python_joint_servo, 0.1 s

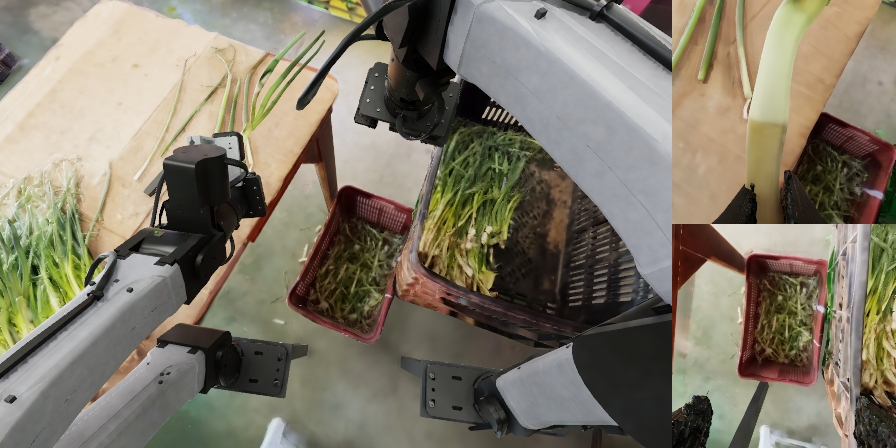R joints 31 103 98 -70 9 42, 348 -34 235, 29 0 -96, -22 -97 -6, 70. L joints -3 61 21 -2 -9 -9, 298 219 130, 74 11 -66, 17 -99 2, 13. Camera 55 5 615, 34 9 -94, 11 -99 -5
right.servo_j([0.535, 1.798, 1.704, -1.217, 0.153, 0.729])
right.gripper.move(0.070)
left.servo_j([-0.045, 1.065, 0.358, -0.026, -0.160, -0.165])
left.gripper.move(0.013)

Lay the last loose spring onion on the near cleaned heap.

right.servo_j([0.528, 1.788, 1.675, -1.231, 0.190, 0.675])
left.servo_j([0.104, 1.027, 0.337, -0.110, -0.122, -0.141])
left.gripper.move(0.000)
